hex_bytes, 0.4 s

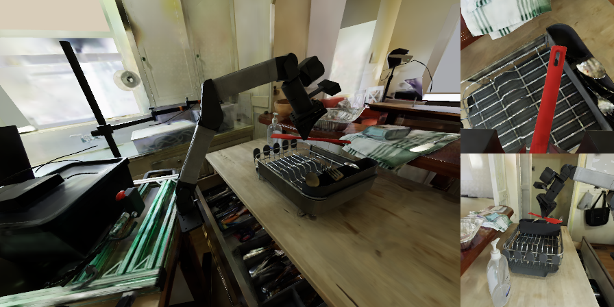R 247 203 517, 53 85 3, -14 11 -98, 26. Camera 452, -5 43 90, 99 11 0

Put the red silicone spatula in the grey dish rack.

6C27009C982675578AFFF
